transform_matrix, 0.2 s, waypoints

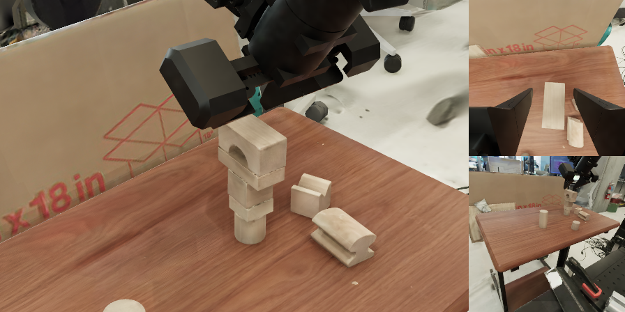R 541 -70 132, 55 0 -84, -5 -100 -4, 54. Camera 112 319 457, 63 -56 -54, -66 -75 0
matrix: 0.834 -0.051 0.550 0.541 -0.063 -0.998 0.003 -0.070 0.549 -0.037 -0.835 0.132; gripper: 0.054

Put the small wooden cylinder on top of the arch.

matrix: 0.837 -0.050 0.545 0.498 -0.063 -0.998 0.004 -0.058 0.544 -0.038 -0.838 0.152
